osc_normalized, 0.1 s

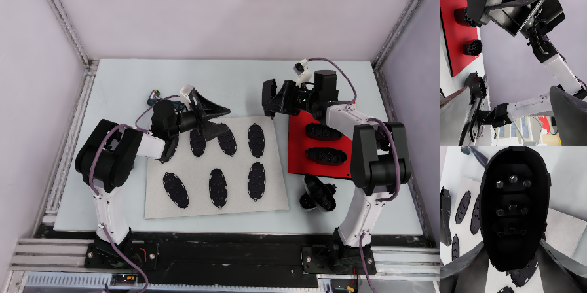R 456 -130 120, 50 75 -42, 37 -63 -68, 52. L 373 19 166, 40 -92 -1, 0 -1 100, 89. Camera -160 21 945, 49 1 -87, 2 -100 0

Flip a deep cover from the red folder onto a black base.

[-0.104, 0.058, 0.037, 0.121, 0.106, 0.044, 0.76, 0.000, 0.000, 0.000, 0.000, 0.005, -0.004, -1.00]
